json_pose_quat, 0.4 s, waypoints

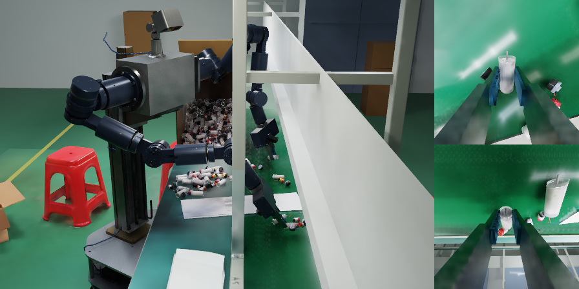R 657 -124 40, 50 30 -81, -51 86 0, 18. L 343 399 50, 29 18 -94, -3 -98 -19, 19. Camera 1254 -1414 842, -53 78 -34, 83 56 0
{"right": {"position": [0.657, -0.124, 0.040], "rotation": [0.296, -0.253, 0.917, 0.082], "gripper": 0.018}, "left": {"position": [0.343, 0.399, 0.050], "rotation": [0.094, -0.984, 0.028, -0.146], "gripper": 0.019}}

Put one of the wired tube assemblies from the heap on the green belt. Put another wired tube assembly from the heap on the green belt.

{"right": {"position": [0.657, -0.124, 0.029], "rotation": [0.295, -0.255, 0.917, 0.082], "gripper": 0.007}, "left": {"position": [0.343, 0.401, 0.039], "rotation": [0.093, -0.984, 0.027, -0.147], "gripper": 0.009}}
